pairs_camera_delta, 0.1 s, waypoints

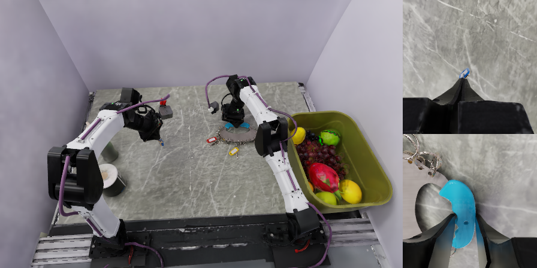R 162 -51 1083, -21 57 80, -1 -82 58, 28. L -171 10 898, 59 22 78, 42 74 -53, 2. Camera 881, -2 -57 -82

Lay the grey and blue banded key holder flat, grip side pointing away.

R: position x=-19 y=+7 z=-3 rotation rx=-1.1 ry=-1.2 rz=+0.0 grip=-28 | L: position x=+0 y=+0 z=+0 rotation rx=-0.2 ry=+0.1 rz=-0.3 grip=-2
